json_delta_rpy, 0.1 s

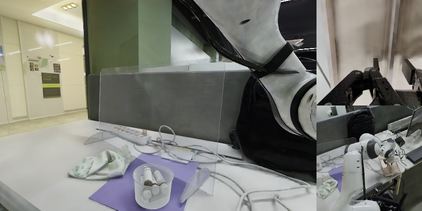R 359 -581 34, -4 -9 -99, 38 92 -10, 42. Camera 83 -337 327, 88 45 -14, 46 -89 1

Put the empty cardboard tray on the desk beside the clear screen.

{"arm": {"position": {"x": -0.2, "y": -0.5, "z": 0.0}, "grip": 0.48}}
